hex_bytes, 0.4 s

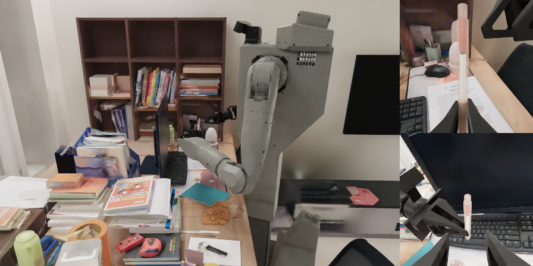R 44 542 1685, -92 22 -32, -25 32 91, 38. L -13 604 1643, 30 16 94, 95 0 -30, 9. Camera 849, 0 34 94, 100 0 0

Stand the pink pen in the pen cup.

8008008008008008009167FA7F87FA7FA7FA803FFF
